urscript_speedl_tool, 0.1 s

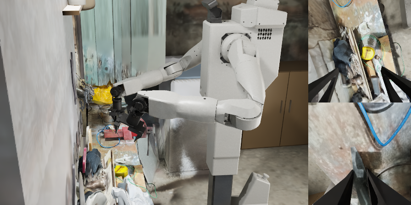R -233 894 2089, 1 100 -1, -98 2 21, 28. L -128 693 1460, -35 89 29, 90 40 -15, 89. Base. Camera 906, 0 34 94, 100 0 0

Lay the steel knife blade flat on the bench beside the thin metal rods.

speedl(in_tool([0.048, -0.043, -0.017, -0.08, 0.02, -0.20]), a=5) # right
rq_move(255) # right
speedl(in_tool([0.000, 0.000, 0.000, 0.00, 0.00, 0.00]), a=5) # left
rq_move(2) # left
set_base([0.000, 0.000, 0.00])
